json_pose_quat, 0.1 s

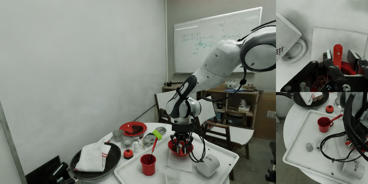R 590 -137 94, -9 24 -97, 94 34 0, 33. Camera 396 561 647, 55 -80 -24, -83 -55 -6
{"arm": {"position": [0.590, -0.137, 0.094], "rotation": [0.107, -0.569, -0.812, -0.072], "gripper": 0.033}}

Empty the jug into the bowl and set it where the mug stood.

{"arm": {"position": [0.590, -0.137, 0.096], "rotation": [0.107, -0.568, -0.813, -0.071]}}
